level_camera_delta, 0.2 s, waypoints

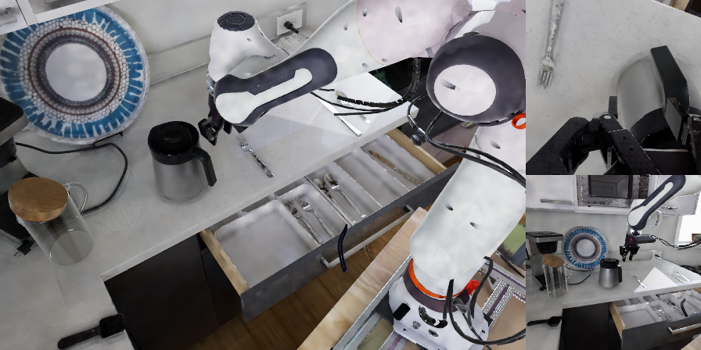R -107 732 764, -17 98 13, -64 -1 -76, 50. Camera 936, 0 76 65, 100 0 0

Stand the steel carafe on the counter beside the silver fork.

R489499482508488510499
